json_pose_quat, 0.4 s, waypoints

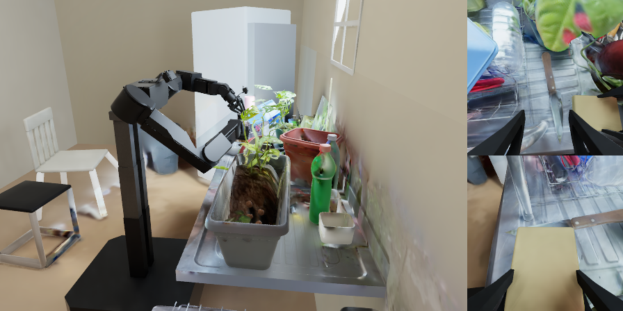R 384 286 61, 7 78 -62, 99 -10 -2, 59. L 389 401 172, 66 -5 -75, -7 -100 1, 48. Camera 545 -1481 608, -10 93 -34, 99 11 0
{"right": {"position": [0.384, 0.286, 0.061], "rotation": [0.300, -0.672, -0.598, -0.317], "gripper": 0.059}, "left": {"position": [0.389, 0.401, 0.172], "rotation": [0.016, 0.935, -0.033, 0.354], "gripper": 0.048}}

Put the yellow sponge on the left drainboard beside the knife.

{"right": {"position": [0.385, 0.294, 0.029], "rotation": [0.295, -0.673, -0.600, -0.316], "gripper": 0.054}, "left": {"position": [0.389, 0.401, 0.171], "rotation": [0.017, 0.935, -0.033, 0.353]}}
